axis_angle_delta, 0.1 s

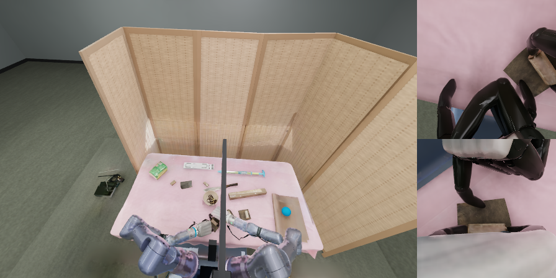R 273 -9 18, -41 33 -85, 63 77 0, 48, tips -11 90 121, -24 131 139, -28 80 91, -40 81 72, -56 80 65. L 228 65 15, -2 9 -100, 22 -97 -9, 97, tips 38 69 132, 49 153 131, 42 81 77, 52 80 59, 66 80 48. Camera -103 27 1233, 69 4 -72, 8 -100 2

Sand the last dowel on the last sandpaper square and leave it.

right position: -1.1 0.6 0.0; rotation: -0.52 -0.17 0.83 0.1; gripper: 3.0; thumb: 0.0 0.0 0.1; index: 0.0 0.0 0.0; middle: 0.0 0.0 0.0; ring: 0.0 0.0 0.0
left gripper: 10.3; thumb: 0.0 0.0 0.0; index: 0.0 -0.1 0.0; middle: 0.0 0.0 0.0
